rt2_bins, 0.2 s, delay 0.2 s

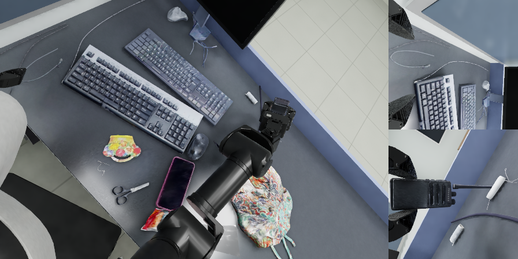R 732 -515 165, 91 -20 -37, 2 90 -43, 51. L 380 229 173, 81 -12 -58, -14 -99 0, 92. Camera 113 -159 848, 46 -15 -88, 39 -85 35

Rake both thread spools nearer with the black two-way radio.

0 126 129 129 127 129 128 226 128 128 128 128 128 128 0
